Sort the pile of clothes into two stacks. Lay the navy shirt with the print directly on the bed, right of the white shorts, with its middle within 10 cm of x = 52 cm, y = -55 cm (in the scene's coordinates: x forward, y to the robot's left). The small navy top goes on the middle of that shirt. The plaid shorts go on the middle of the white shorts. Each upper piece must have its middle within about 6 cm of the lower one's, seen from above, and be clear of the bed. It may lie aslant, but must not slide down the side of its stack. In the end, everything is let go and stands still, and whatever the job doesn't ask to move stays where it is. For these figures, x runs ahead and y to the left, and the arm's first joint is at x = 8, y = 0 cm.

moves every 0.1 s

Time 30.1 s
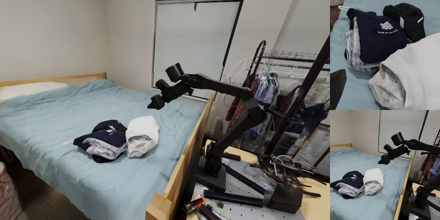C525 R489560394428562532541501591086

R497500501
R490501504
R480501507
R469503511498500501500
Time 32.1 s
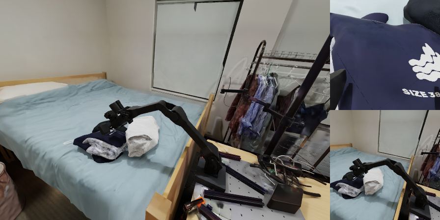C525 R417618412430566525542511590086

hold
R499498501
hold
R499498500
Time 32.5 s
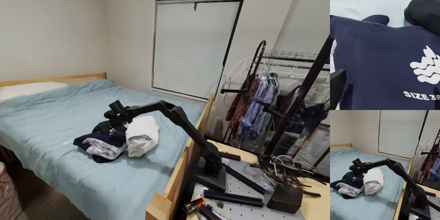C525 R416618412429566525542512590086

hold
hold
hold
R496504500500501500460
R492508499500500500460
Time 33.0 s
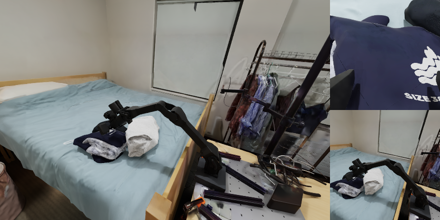C525 R415618412429566525543512590061

R491510498500500499470
R492509499499500499491
R494506500499500499509
R495505500
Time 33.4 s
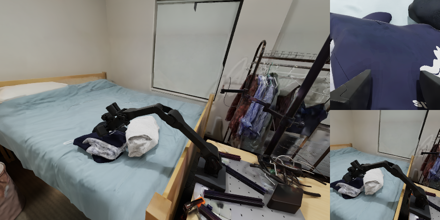C525 R412622411430567525543512590042

R496506500
R497508500
R497507500
R497506500
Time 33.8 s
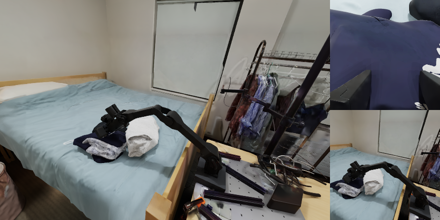C525 R411625412430567525543512590042

R497505501
R498504500
R499506500
R499506499
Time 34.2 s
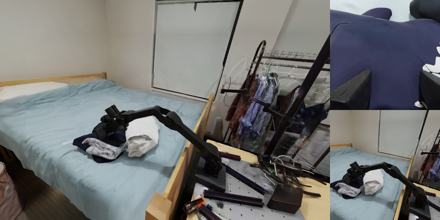C525 R411626412430567525543512590042

R498506499
R498506499
R498506500
R499507499
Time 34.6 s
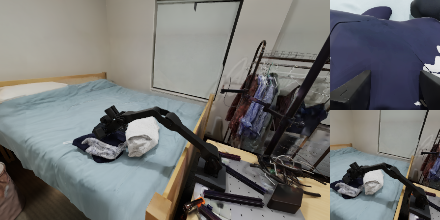C525 R410627412429566525543512590042

R499508499
R499509499
R499510500
R498508498
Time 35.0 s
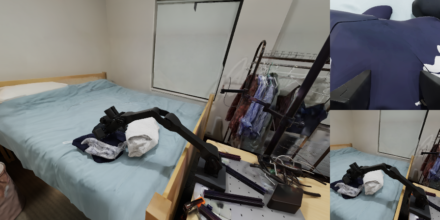C525 R409627412429566525543512590042

R499507498
R501506499
R501506498
R501506498
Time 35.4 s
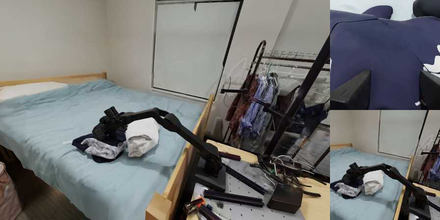C525 R408628412429565525543512590042

R501506498
R502505499
R502505499
R501505499
R501506499
R501504500
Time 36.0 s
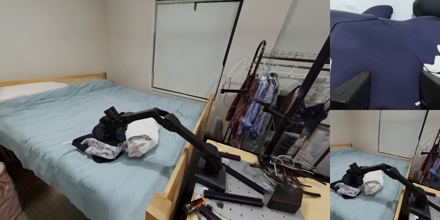C525 R408628412429565525543512590042

R501503500
R501504499
R501505500
R501504499
R501504500
R501505499
R501504499
R501504500
R501504500
R501503500
R501504500
R501504499
R501503500
R501504500
R501503499500500499460
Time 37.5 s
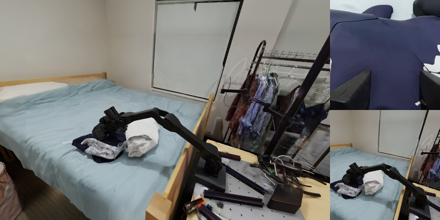C525 R408628411429565525542512590034

R501503500500500499460
R502504501500500499473
R503506504500501498492
R503505503500501498492
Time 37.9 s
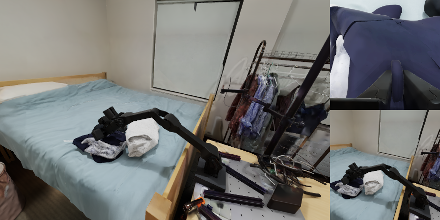C525 R407627410428565523541513590008

R503504504500501499492
R503504504
R503504503
R503504503
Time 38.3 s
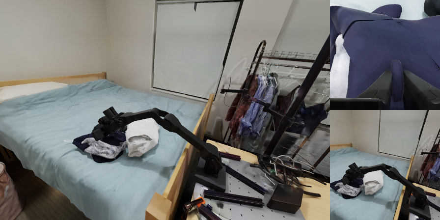C525 R407627410428565523541513590008

R503505504
R503504505
R503504504
R502504504
R503505504
R503504504
R503504504
R503505504
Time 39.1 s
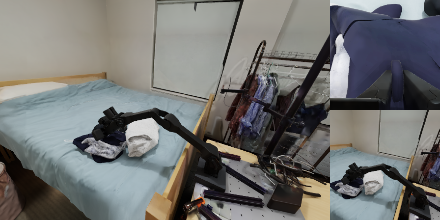C525 R407627410428565523541513590008

R503505504
R502504504
R504487503
R507455502501501501492
R509445502
R504462501501501503493
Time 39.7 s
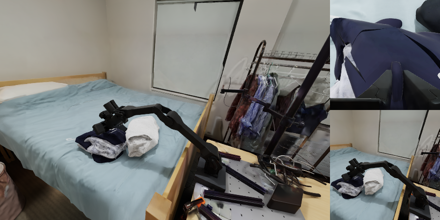C525 R410618411430567524543512590008

R500485501
R500497501
R500496501
R499495501
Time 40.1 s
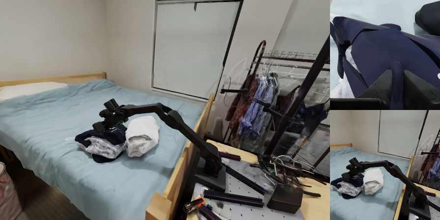C525 R411616411430567525543512590007

R499494501
R499495500
hold
hold
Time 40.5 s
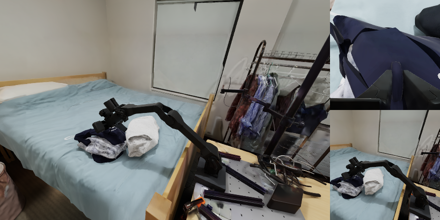C525 R410614411429566525543512590007

hold
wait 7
R503485501501500501493
R514448505503500503493
R530407508505500505493
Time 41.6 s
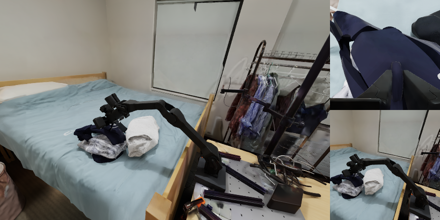C525 R414602412428564526543511590007

R544385507506501507493
R548395502506501506493
R536431499504501504493
R516473499
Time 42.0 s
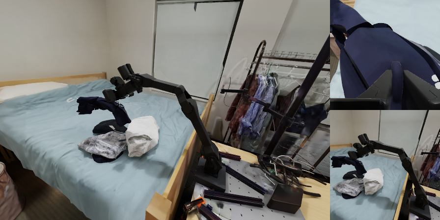C525 R427565414423555532543508590007

R503499501
R500503501
hold
hold
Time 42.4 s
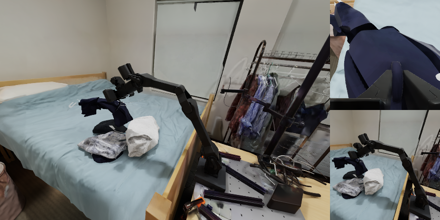C525 R428565414423556532543508590007

hold
hold
R503501506
R511502524500504499493
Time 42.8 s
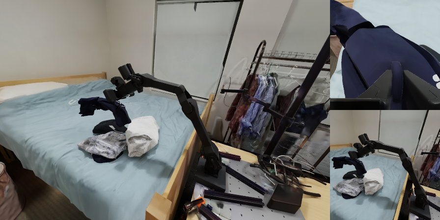C525 R429565416424556532544508590007

R523505550500511498493
R537506571499516498493
R552508587499519498493
R568511597498522497493
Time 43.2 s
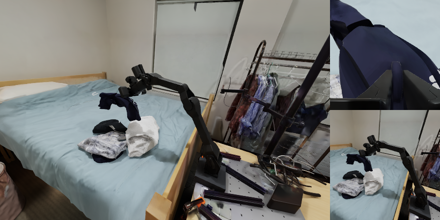C525 R446568445434559548563507578007

R584510600498524497493
R597510597497526497493
R608511589497527498493
R615510578497527498493
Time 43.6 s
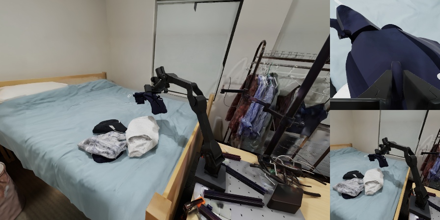C525 R487572484457563565586507550007

R615511564497525498493
R611509550497523499493
R600508537497520499493
R586506525497517499493
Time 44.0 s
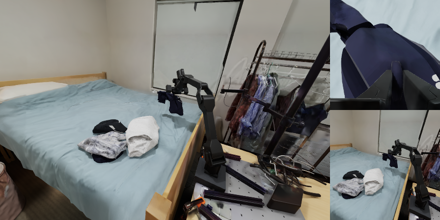C525 R531575503481566572598506520007

R565505515498513499493
R538503508499507500493
R514502503
R503500500
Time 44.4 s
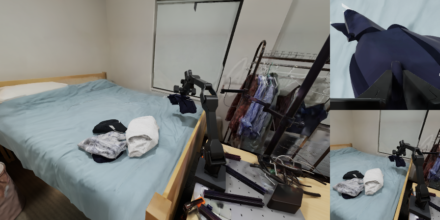C525 R545576506488567573599506511007

hold
hold
hold
hold
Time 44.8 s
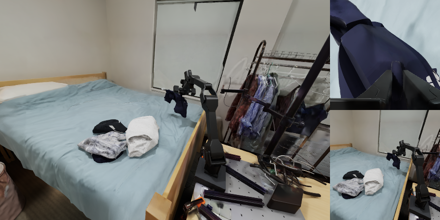C525 R544576506487567573599507511007

R498506503
R494521511
R488543520500499500493
R483564524
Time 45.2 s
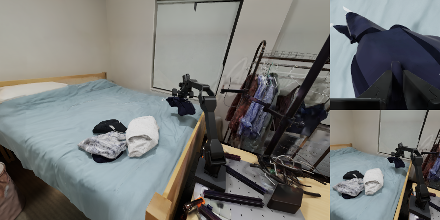C525 R541588511486567573599507513007

R481577523499498500493
R481582519499497500493
R483580513
R486573505500498500493
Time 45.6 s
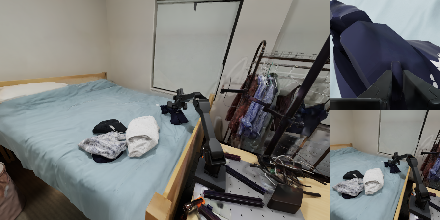C525 R534619516484567572598507516007

R490559500
R494538499500498499493
R498516499
R501507499
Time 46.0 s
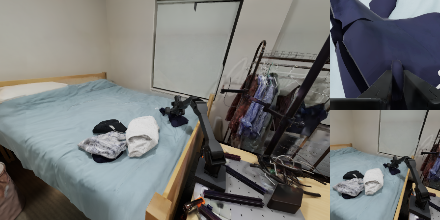C525 R531629517482566573598506518007

R502506498
R501506498
R502506499
R501505498
R502504499
R501505499
R502502500
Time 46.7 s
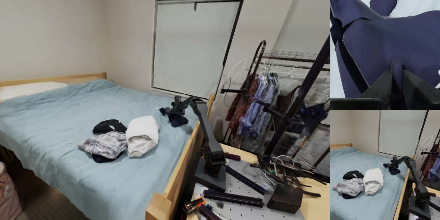C525 R531630516482566573598506518007

R501502499
hold
hold
hold
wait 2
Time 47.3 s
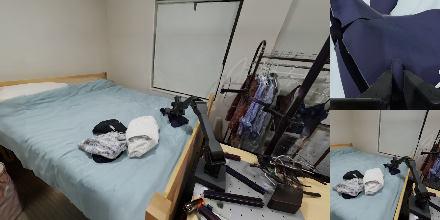C525 R531630516482566573598507518007

R500495498499501501529
R501490496500500500529
R501490496500500500525
R498487496
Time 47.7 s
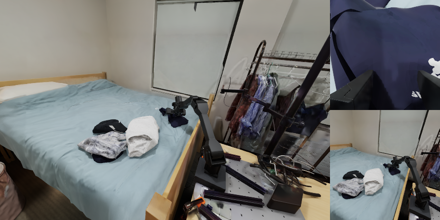C525 R533630514484568571598506517038

R498480497
R500479497
R499481497
R498486499
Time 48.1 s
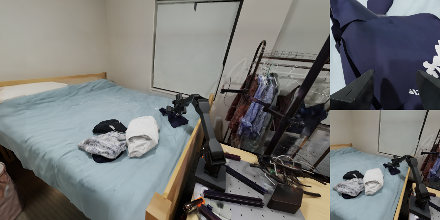C525 R534625513484568571598506517036

R498491500
R498494501
R497494501
R498493502
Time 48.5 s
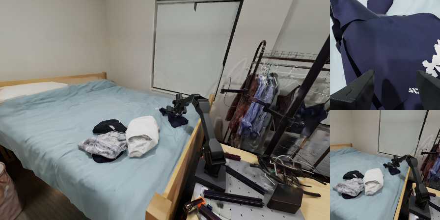C525 R534625512484569571598506517036

R498493502
R498494501
R499497500
hold
